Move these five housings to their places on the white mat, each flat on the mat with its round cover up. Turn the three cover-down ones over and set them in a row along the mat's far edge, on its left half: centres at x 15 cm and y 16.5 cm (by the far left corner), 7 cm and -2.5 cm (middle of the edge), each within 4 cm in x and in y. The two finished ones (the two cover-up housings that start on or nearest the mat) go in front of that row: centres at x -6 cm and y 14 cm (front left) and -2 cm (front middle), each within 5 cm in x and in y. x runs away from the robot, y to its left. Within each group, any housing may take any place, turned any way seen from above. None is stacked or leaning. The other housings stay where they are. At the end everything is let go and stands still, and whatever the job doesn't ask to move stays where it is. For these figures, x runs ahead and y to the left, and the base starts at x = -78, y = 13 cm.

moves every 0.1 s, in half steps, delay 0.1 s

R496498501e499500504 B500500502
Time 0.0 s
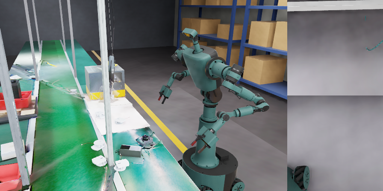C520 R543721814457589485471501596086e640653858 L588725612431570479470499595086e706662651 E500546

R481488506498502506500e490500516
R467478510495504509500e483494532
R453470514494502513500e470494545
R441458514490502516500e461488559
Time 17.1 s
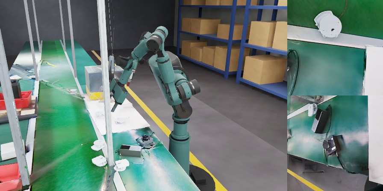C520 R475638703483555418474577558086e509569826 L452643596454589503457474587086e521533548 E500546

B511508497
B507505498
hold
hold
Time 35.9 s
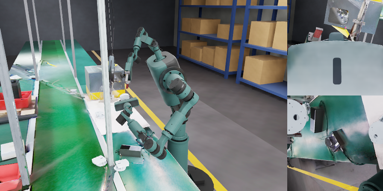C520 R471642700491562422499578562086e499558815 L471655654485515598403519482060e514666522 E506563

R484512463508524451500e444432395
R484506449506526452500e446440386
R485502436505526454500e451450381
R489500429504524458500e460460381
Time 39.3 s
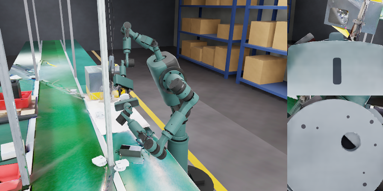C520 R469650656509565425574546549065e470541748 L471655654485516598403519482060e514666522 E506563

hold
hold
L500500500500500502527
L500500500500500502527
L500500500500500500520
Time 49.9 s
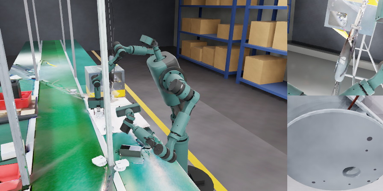C520 R414706711495596529401499485065e461579704 L474660644485515598403518482086e526669516 E506563

R500486500
R500476500
R498472500
R500472500
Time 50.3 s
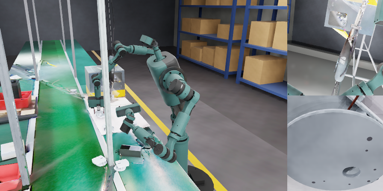C520 R414704711495595529401499486065e462578704 L474660644485515598403518482086e526669516 E506563

R500482500
R500482500
R500474500
R498472500
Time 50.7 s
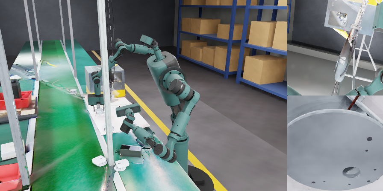C520 R414699711495595529401499486065e464574704 L474660644485515598403518482086e526669516 E506563

R498472500
R500482500
R500494500
hold
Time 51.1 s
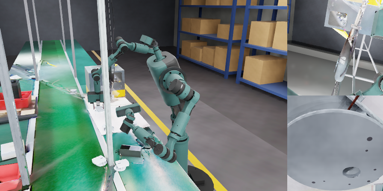C520 R414694711495595529401499485065e465571704 L474660644485515598403518482086e526669516 E506563

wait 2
R507502498e502498500
R526504494498502500490e509490496
R552508490494506499490e519482490
R575510490494508499490e529476484
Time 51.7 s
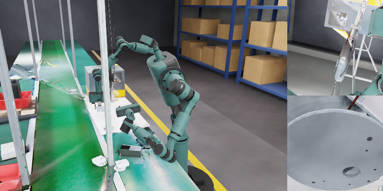C520 R419695711496596528401500487065e467569704 L474660644485515598403518482086e526669516 E506563

R593512492497510497490e535472482
R606512498497510497490e540470479
R616508506498510500490e547468479
R619504517502512500490e548470481
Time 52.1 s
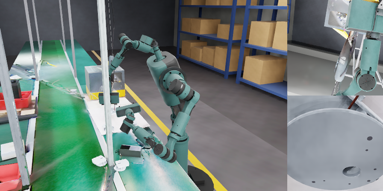C520 R440698710500597526400501494065e474563700 L474660644485515598403518482086e526669516 E506563

R613502524502512500490e546474483
R602498530504510501490e543478484
R587496532506508501490e536484486
R565496527504506501490e530488489
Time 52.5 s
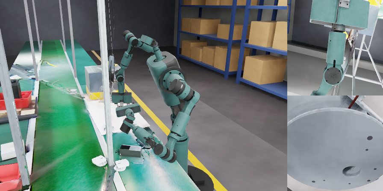C520 R463698715502596528400501503065e483558696 L474660644485515598403518482086e526669516 E506563

R537496516e518494494
R513498507e507496498
hold
hold
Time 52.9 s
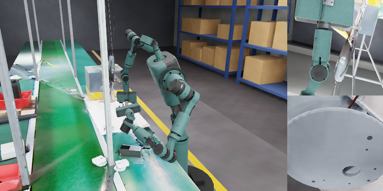C520 R471697718502596529400501505065e487557695 L474660644485515598403518482086e526669516 E506563

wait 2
R500512500
R500524498502502500490
R500528498
R500528500
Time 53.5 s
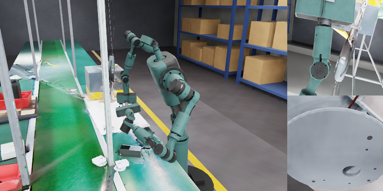C520 R471700718502596529400500505065e486559694 L474660644485515598403518482086e526669516 E506563

R500528500
R500518500
R502510500
R500510500
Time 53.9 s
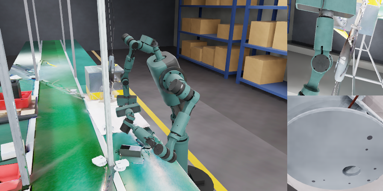C520 R471705718502596529400500505065e482563693 L474660644485515598403518482086e526669516 E506563

R500510500
R500508500
R500504500500500500522
R500502500500500500522
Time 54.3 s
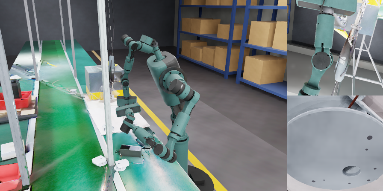C520 R471707718502596529400500505068e481565692 L474660644485515598403518482086e526669516 E506563

R500502500500500500515
hold
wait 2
R500488500
R500476500
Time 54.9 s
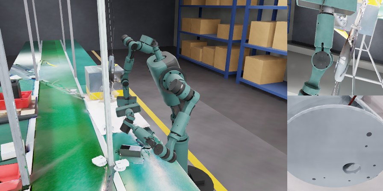C520 R470707718502596529400500505086e482565692 L474660644485515598403518482086e526669516 E506563

R498472500
R500472500
R500472500
R500472500
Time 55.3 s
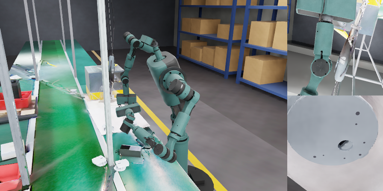C520 R470701718501596530400500506086e485560693 L474660644485515598403518482086e526669516 E506563

R500472500
R500474500
R500488498
R500498500
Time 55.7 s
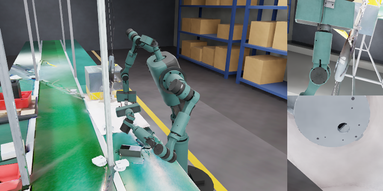C520 R470695718501596530400499506086e489556694 L474660644485515598403518482086e526669516 E506563

hold
hold
L510502500497504505500e494496499
L536510505484518521500e477484492
L565524502469532542500e454464484
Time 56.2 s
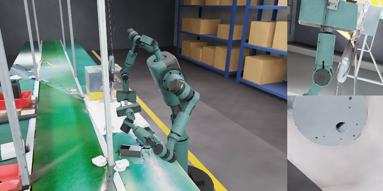C520 R470695718501596529400499506086e490555694 L476661645488517598402514485086e524668516 E506563

L580544485454544559500e440446475
L573568456441550570500e431430472
L546586423433552578500e429414470
L509592389426550582500e436404469
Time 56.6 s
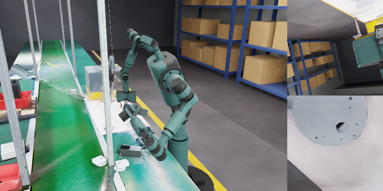C520 R470695718501596529400499506086e490555694 L493673639505552585407470523086e512656511 E506563

L469578362424544580500e445400472
L439552351425536576500e455398472
L419520354433526568500e468404478
L417496372444520558500e481418479
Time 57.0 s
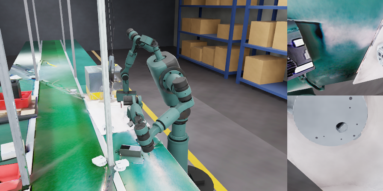C520 R470695718501596529400499506086e490555694 L486688609484588545447454571086e501636505 E506563

L434482403458512543500e489438485
L459482442475506525500e496464491
L484492480492502508500e499486496
hold
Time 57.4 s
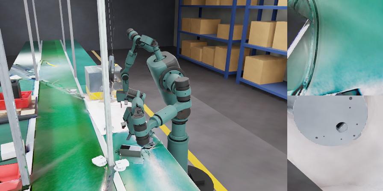C520 R470695718501596529400499506086e490555694 L474686592463590523465463586086e499624503 E506563

hold
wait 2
L496510474493500502500e508500492
L490526407473496510500e529500474
L493536339453492515500e549500459
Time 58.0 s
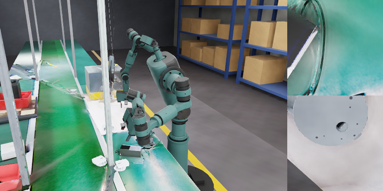C520 R470695718501596529400499506086e490555694 L474687589462590521466465587086e499623502 E506563

L501530315445490515500e561498453
L511516332450490512500e558500459
L512504392468492506500e542498473
L508500459489496501500e517498490
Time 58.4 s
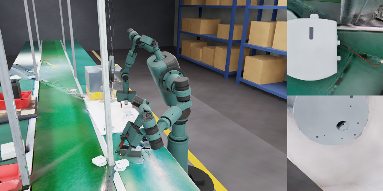C520 R470695718501596529400499506086e490555694 L474692551452586482461498592086e511623493 E506563

L502500492
hold
hold
hold
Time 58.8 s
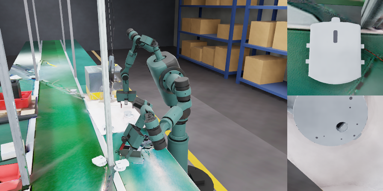C520 R470695718501596529400499506086e490555694 L475692548452585479460500592086e513623491 E506563

L502512500
L502524500
L504528501
L504528501500502500500
L504528501
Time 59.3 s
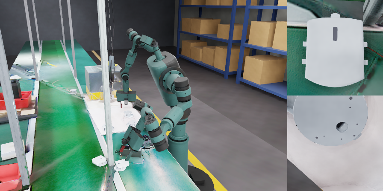C520 R470695718501596529400499506086e490555694 L475697548451585479461500592086e514625491 E506563

L502528500
L502528500
L502516499
L497516497
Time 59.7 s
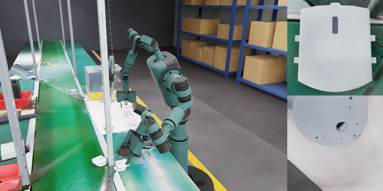C520 R470695718501596529400499506086e490555694 L475702548451585479462500592086e515628492 E506563

L489522495
L489522495
L495512497
L497510497
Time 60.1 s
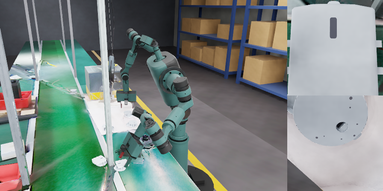C520 R470695718501596529400499506086e490555694 L473706547451585480462500592086e515629492 E506563

L495512497
L496506499498502500460
L500502500498502500460
L500500500500500500460
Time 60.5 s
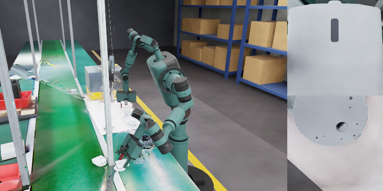C520 R470695718501596529400499506086e490555694 L473708547451585479462500593065e516630492 E506563

L500500500500500500460
L500500500500500500460
L500500500500500500460
L502488499
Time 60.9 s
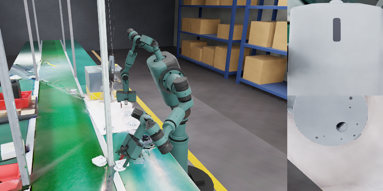C520 R470695718501596529400499506086e490555694 L473708547451585479462501593059e516629492 E506563

L505476497
L505474497
L507474498
L506472500
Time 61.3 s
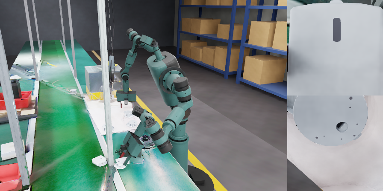C520 R470695718501596529400499506086e490555694 L474704547451585480463500593059e516628491 E506563

L504472499
L505474497
L503478497
L500490498
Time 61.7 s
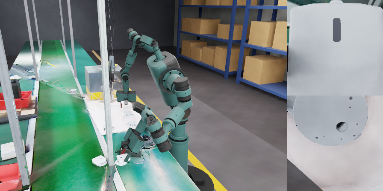C520 R470695718501596529400499506086e490555694 L475698546451585480463500593059e516625490 E506563

hold
hold
hold
L502498509506496500490e505498497
L505492528522488501490e513492491
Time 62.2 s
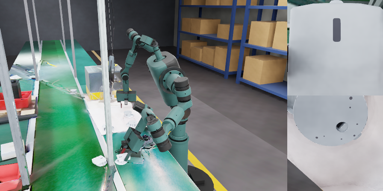C520 R470695718501596529400499506086e490555694 L475697546451585480462500593059e517624489 E506563

L509482548541480502490e527484484
L510470566555474501490e536480478
L510458577562470501490e541480477
L511448579562470499490e540480481
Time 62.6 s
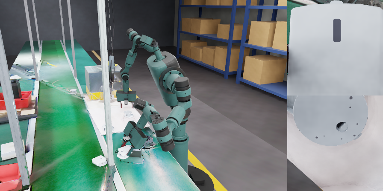C520 R470695718501596529400499506086e490555694 L477692558452588501447470579059e522621486 E506563

L511442573558474498490e537482483
L508448558546480499490e532488487
L504468534527488499490e516494494
L501488513509496498490e505498497
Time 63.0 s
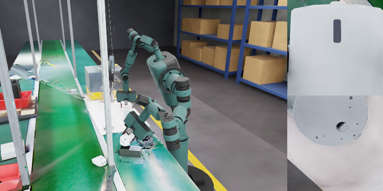C520 R470695718501596530400499506086e490555694 L479682572450583526435444552059e530618483 E506563

hold
hold
hold
hold
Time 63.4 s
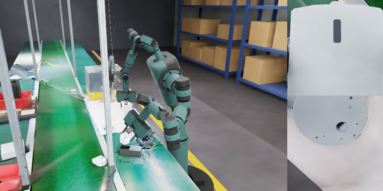C520 R470695718501596530400499506086e490555694 L479680573450582528434443550059e530619483 E506563

L500502518509500498490e495508503
L500506574527502490490e471528516
L505504644550502480490e442560535
L516490700572500469490e431590555
L524460731589496457490e438616575
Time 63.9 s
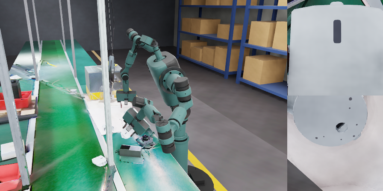C520 R470695717501596530400499506086e490555694 L479680595458576550428439532059e523628488 E506563

L526426733598492448490e458634593
L516398706599488444490e482638603
L501390659588486446490e506624600
L492406607569488454490e517596587
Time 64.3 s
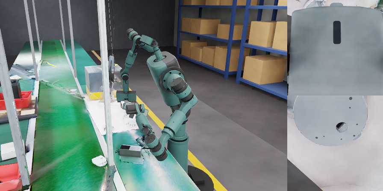C520 R470695718501596530400499506086e490555694 L481663641474535590408464487059e515653506 E506563

L490442557542492471490e515556553
L497480520515498489490e507520520
L499496504
hold
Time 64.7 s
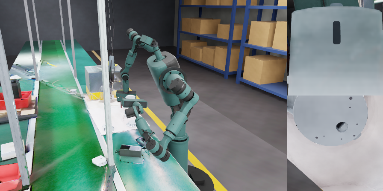C520 R470695718501596530400499506086e490555694 L480653652474516595404486476059e517664517 E506563

hold
hold
R506498493499502498500e499496504
R518490478488510491500e488484524
R532480454476520480500e471468550
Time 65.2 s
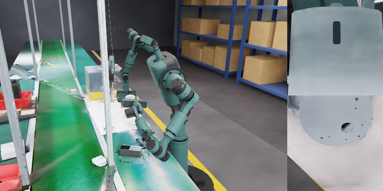C520 R472695716504596527400502507086e489554696 L480653652474515595404486476059e517664517 E506563

R539464425464526472500e458458576
R540440399450528469500e457450596
R527414377437530470500e461450614
R507388366431528472500e466454626
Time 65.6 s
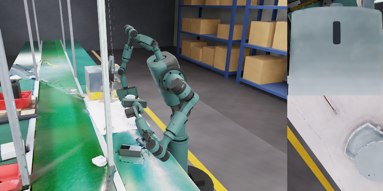C520 R479685698527596494406528520086e481546713 L480653652474515595404486476059e517664517 E506563

R487364371427526478500e476462628
R471350387427522486500e488470623
R462356414436520492500e494480606
R465382442450516496500e498490582
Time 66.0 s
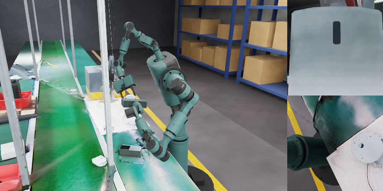C520 R476655672534573441415551514086e476538738 L480653652474515595404486476059e517664517 E506563

R477428469469508498500e500496548
R492474492490502499500e500500516
R498496500
hold
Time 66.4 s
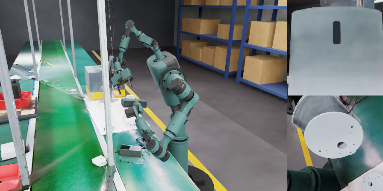C520 R472643666531560427416554509086e476537748 L480653652474515595404486476059e517664517 E506563

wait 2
R505512487e487508493
R520542460498502500500e461528474
R538564446e446546460
R539556460e457540467
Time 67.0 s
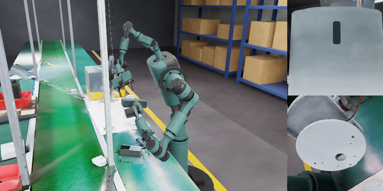C520 R475648660530560426416553508086e472540745 L480653652474515595404486476059e517664517 E506563

R518524484e481518485
R502504499
hold
hold
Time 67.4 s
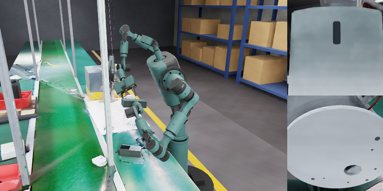C520 R479653657531559426416554508086e467545741 L480653652474515595404486476059e517664517 E506563

hold
R500500500502500500460
R500500500502500500460
R500500500500498500460
R500500500500500500460
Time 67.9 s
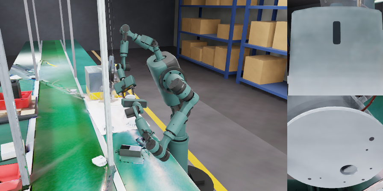C520 R479653657531560426416554509065e467544741 L480653652474515595404486476059e517664517 E506563

R500500500500500500460
R500500500500500500460
hold
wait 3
L500502500500500500527
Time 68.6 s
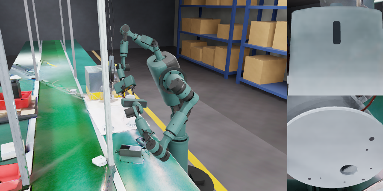C520 R478653657531560426416554509065e467544741 L480652652474515595404486476059e517664517 E506563

L500500500500500500527
L500500500500500500519
hold
hold
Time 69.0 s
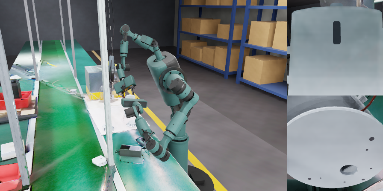C520 R478653657531560426416554509065e467544741 L480652652474515595404486476086e517664516 E506563

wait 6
L505502495e502496490
L517510482500504502500e504476468
L521518466500506502500e504454443
L508520452e508444434
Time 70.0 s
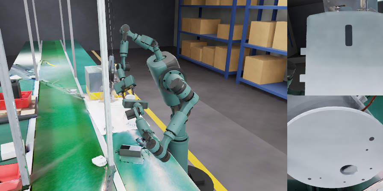C520 R478653657531560426416554509065e467544741 L483654650476515596403485478086e517661513 E506563

L494520449500496498500e512448443
L490514465501492496500e509464463
L492506484e503486486
L499502498
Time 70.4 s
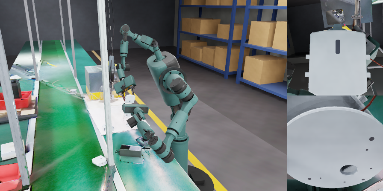C520 R478653657531560426416554509065e467544741 L482658642474515595404486476086e519652502 E506563

hold
hold
hold
hold
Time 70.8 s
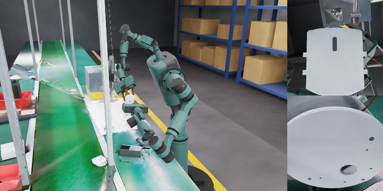C520 R478653657531560426416554509065e468544740 L481657641473514595404486475086e520652502 E506563

R497514505503490511490e507496487
R481544520515468539490e523488458
R453572538528444571490e545480427
R420576548535426589490e562480408
R395558548538422588490e569488406
